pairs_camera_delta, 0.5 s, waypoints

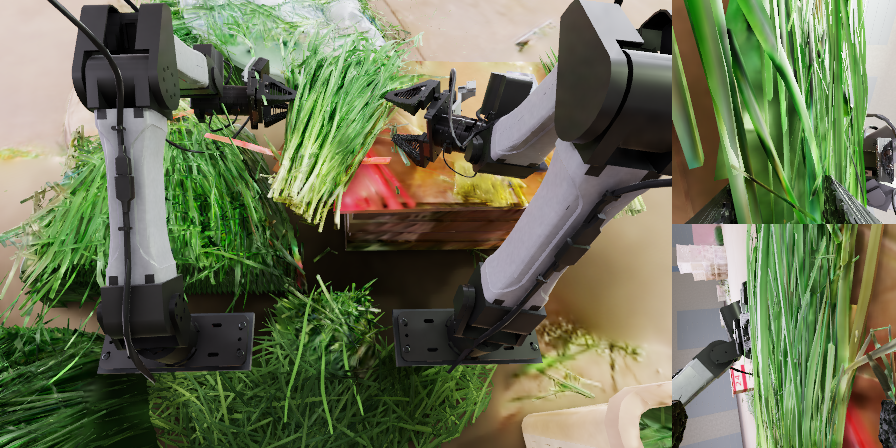R 107 -189 655, -79 -36 50, 24 57 79, 94. L -87 -249 748, 99 -1 15, 13 -43 -89, 38. Camera 859, 2 -44 -90

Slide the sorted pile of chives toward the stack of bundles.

R: position x=-20 y=-7 z=+8 rotation rx=+0.7 ry=-2.8 rz=+0.9 grip=+1 | L: position x=+0 y=+3 z=+7 rotation rx=+0.0 ry=+1.4 rz=-0.7 grip=-3
